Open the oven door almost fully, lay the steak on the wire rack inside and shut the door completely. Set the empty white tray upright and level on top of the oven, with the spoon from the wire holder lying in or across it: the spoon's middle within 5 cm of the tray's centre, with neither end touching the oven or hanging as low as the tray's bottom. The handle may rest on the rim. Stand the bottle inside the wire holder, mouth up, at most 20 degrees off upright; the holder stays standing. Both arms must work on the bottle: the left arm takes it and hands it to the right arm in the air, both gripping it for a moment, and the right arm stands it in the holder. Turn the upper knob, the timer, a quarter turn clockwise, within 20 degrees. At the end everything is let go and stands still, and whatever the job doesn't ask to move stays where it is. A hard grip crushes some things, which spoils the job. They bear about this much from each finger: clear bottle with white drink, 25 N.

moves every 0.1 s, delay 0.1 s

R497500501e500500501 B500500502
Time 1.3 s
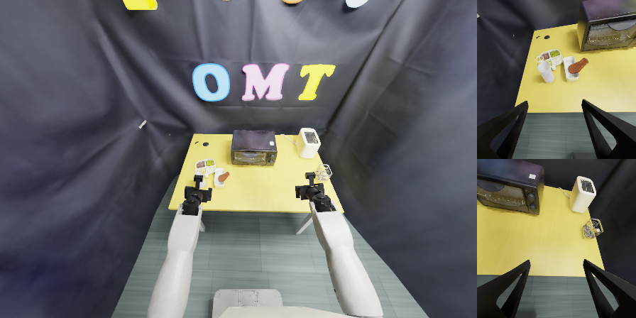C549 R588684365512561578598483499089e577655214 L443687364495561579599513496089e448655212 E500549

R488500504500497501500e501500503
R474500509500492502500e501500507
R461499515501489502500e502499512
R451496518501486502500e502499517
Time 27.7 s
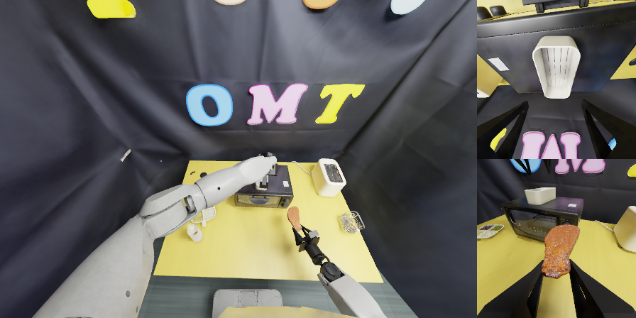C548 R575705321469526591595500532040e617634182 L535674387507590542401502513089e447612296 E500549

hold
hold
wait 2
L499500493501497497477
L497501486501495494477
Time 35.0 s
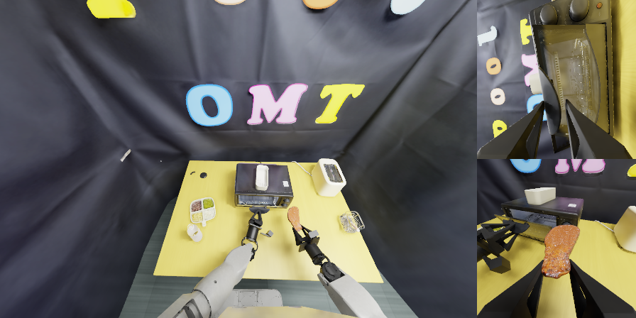C548 R575705321469526591595500532040e617634182 L529713345534498594486599507055e455650227 E500549

L497488510483501501534
L500487514483500500522
L503489513483500500509
L503494511482501501500
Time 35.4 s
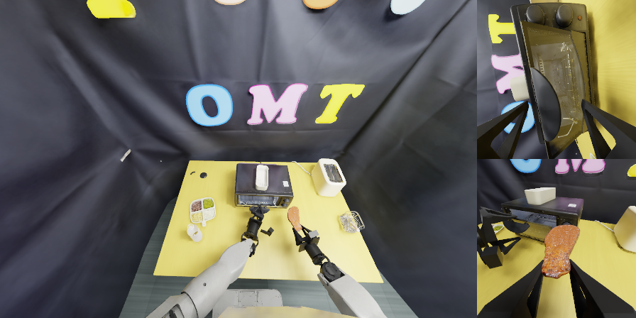C548 R575705321469526591595500532040e617634182 L529712348533525591484597479089e446649226 E500549

L502496509482501501500
L499498507482500502500
L499499504482500503500
L498499499483501505500
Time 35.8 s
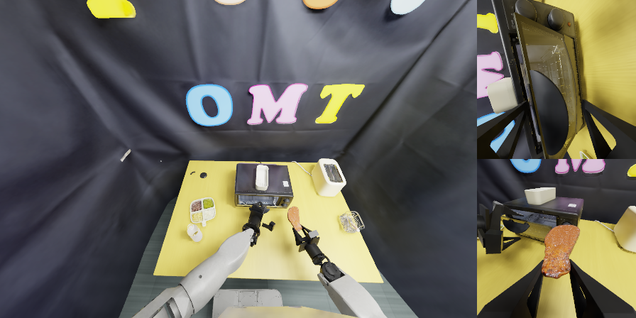C548 R575705321469526591595500532040e617634182 L529713349532551580482586452089e443648231 E500549

L496498497484501507500
L494501488484500508500
L493503481483500508500
L493509474487500506500
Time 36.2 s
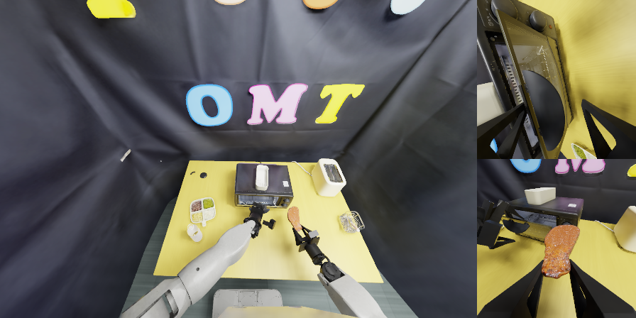C548 R575705321469526591595500532040e617634182 L528714345527572564473569433089e440647234 E500549

L493515469491500504500
L494518471493500503500
L495527466494501502494
L495534464496500502494
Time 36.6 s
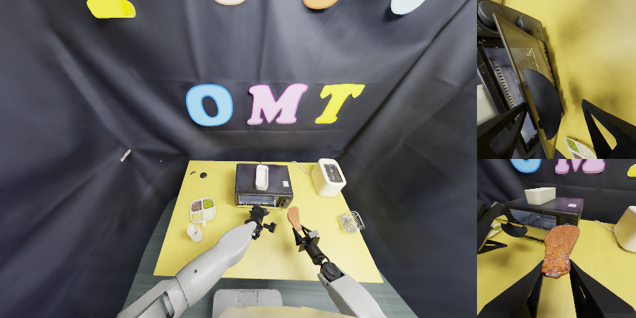C548 R575705321469526591595500532040e617634182 L527715340525576560472565430088e438647233 E500549

L495532468496500502500
L496539468496501502486
L498540474500500500492
L497530481499500500493
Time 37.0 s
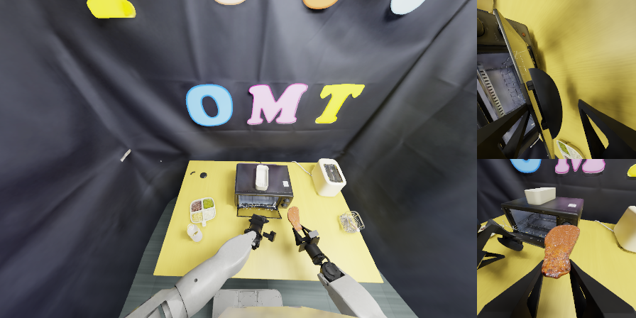C548 R575705321469526591595500532040e617634182 L527724332525575561472566431075e439648228 E500549

L498528482498500500485
L501525489501500499485
L500525491501500500485
L500523490499500500491
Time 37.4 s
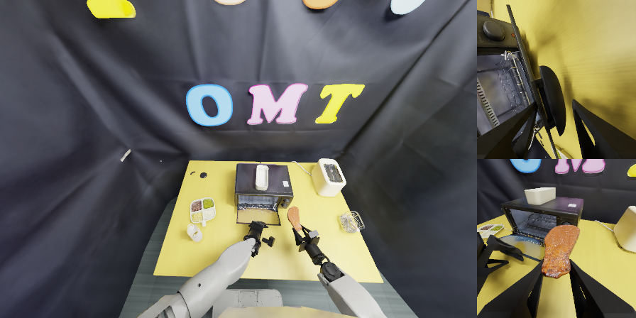C548 R575705321469526591595500532040e617634182 L527734329526572564473569433054e442649225 E500549

L501516493498500500494
L499513493
L499502490498500500509
L497494488499500500509
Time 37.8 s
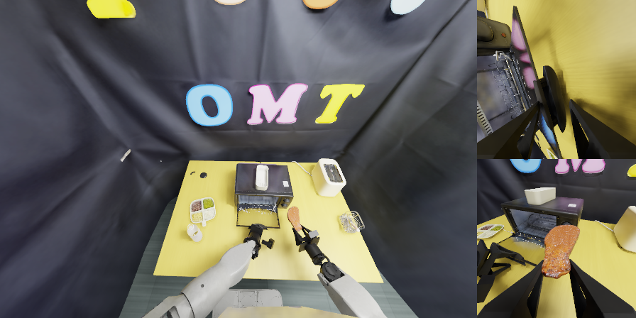C548 R575705321469526591595500532040e617634182 L527737328526572564473569433050e443649225 E500549

L494480483499500500506
L489470482
L488465482
L488465481
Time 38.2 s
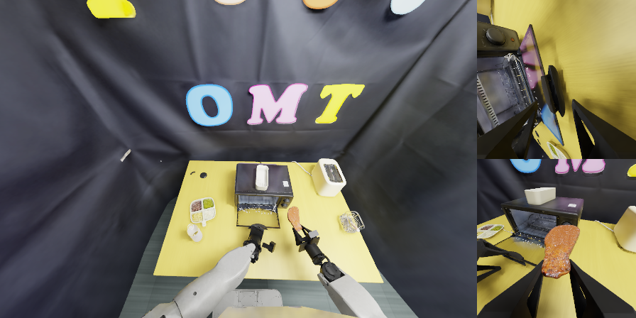C548 R575705321469526591595500532040e617634182 L526729322527573562474568431057e438648221 E500549

L492480486
L496494494
L497502498
hold
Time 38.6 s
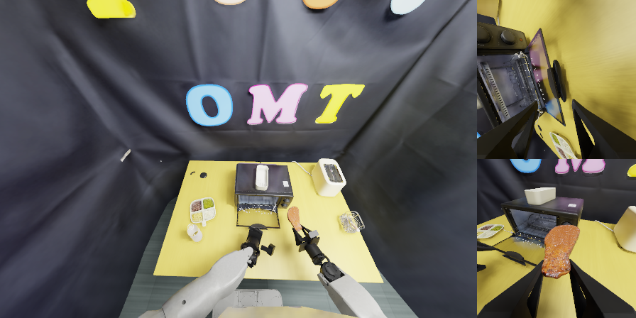C548 R575705321469526591595500532040e616634182 L524722319527573563473568432057e431647217 E500549

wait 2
R489504502499500500490 L493499497501498497500
R478508504497500500490 L486498495501496493500
R467513506495500500490 L478500491500494491500
R462512509495500500490 L473501490500494490500
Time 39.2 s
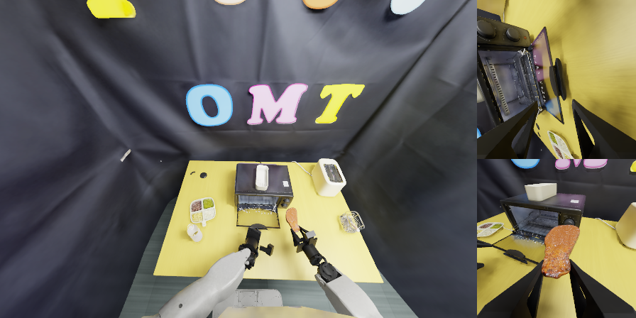C548 R568709321470531590595501532040e613636183 L520721317529570565482571432057e429646213 E500549

R464510512496501499490 L474500489500493490500
R476506509 L483501491499496494500
R477507512497500500490 L484500491499496492500
R474511516496500499490 L479496493501494488500
